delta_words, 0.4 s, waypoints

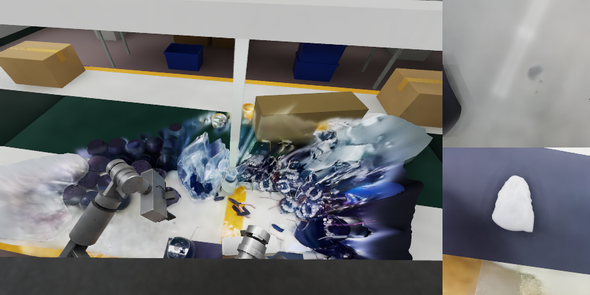R 77 708 159, 0 99 10, 100 0 5, 65. L -195 681 308, 28 96 7, 25 0 -97, 81. Base. Camera 808, 0 75 66, 100 0 0

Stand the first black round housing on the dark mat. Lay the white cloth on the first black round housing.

R right 0 tipaway 0 open 1 L left 43 down 4 away 104 tipaway 1 ccw 20 tipright 2 open 1 B500500500
